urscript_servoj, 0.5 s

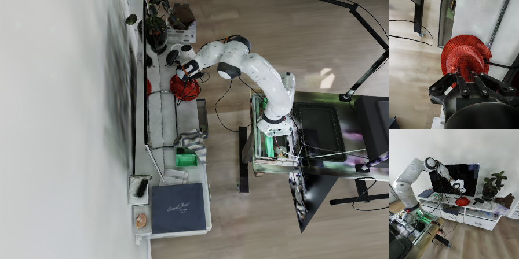R joints -12 49 -21 -101 26 146 24, 544 -346 307, 0 -2 -100, 95 32 -1, 22. Camera 410 802 1783, 3 -46 -89, -100 -8 1
servoj([-0.2036, 0.8518, -0.3628, -1.7690, 0.4587, 2.5547, 0.4145])
rq_move(190)

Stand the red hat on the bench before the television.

servoj([-0.1971, 0.8098, -0.3404, -1.8770, 0.4871, 2.6128, 0.3846])
rq_move(192)
